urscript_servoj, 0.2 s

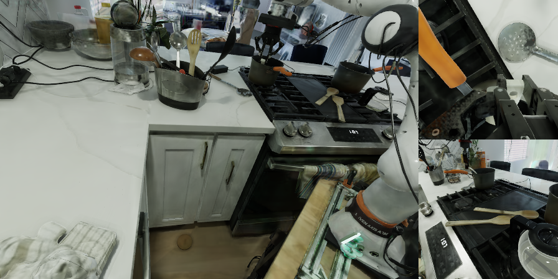R joints -34 32 9 -64 0 92 46, 625 -312 175, -4 10 -99, 96 30 -1, 22. Camera 221 625 449, 43 -65 -63, -75 -64 15
servoj([-0.5936, 0.5535, 0.1517, -1.1108, 0.0008, 1.6066, 0.7954])
rq_move(190)

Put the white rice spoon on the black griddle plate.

servoj([-0.5893, 0.5478, 0.1538, -1.0759, 0.0025, 1.5708, 0.8005])
rq_move(255)
